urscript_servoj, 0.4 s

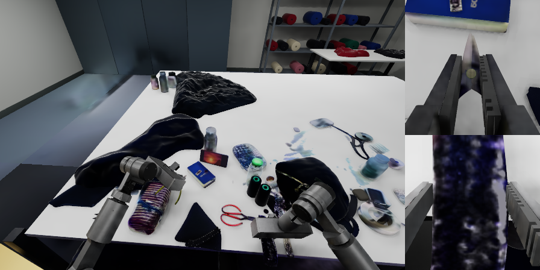R joints 125 -75 -122 -100 26 111 36, 430 -241 63, 21 0 -98, -1 -100 0, 44. L joints -109 -113 112 -90 3 78 19, 645 94 136, 48 -41 -77, -68 -74 -3, 11. Torso joints 666. Base. Camera 140 -1 763, 79 1 -61, 1 -100 0
servoj([2.1870, -1.3024, -2.1229, -1.7470, 0.4579, 1.9344, 0.6278]) # right
rq_move(133) # right
servoj([-1.8945, -1.9691, 1.9512, -1.5644, 0.0444, 1.3567, 0.3385]) # left
rq_move(224) # left
set_torso([0.666])
set_base([0.000, 0.000, 0.0000])

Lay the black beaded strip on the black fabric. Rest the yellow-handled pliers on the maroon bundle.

rq_move(173) # right
servoj([-1.7451, -2.0705, 1.7676, -1.8017, 0.3166, 1.4703, 0.3064]) # left
rq_move(255) # left
set_base([0.000, 0.000, -0.0002])
